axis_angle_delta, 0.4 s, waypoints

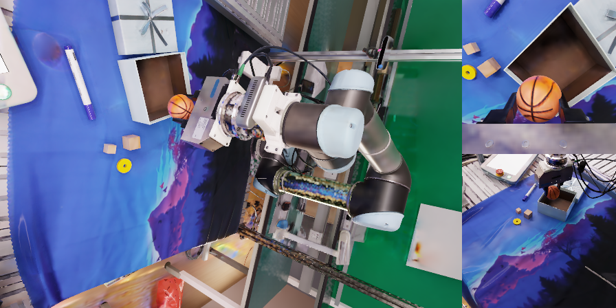R 585 -75 128, 0 0 -100, -32 -95 0, 51. Camera 991 -52 579, -81 11 -58, -59 -17 79

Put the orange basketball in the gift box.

position: 0.4 -4.4 -0.2; rotation: -0.01 -0.01 -1.00 5.7; gripper: 4.6
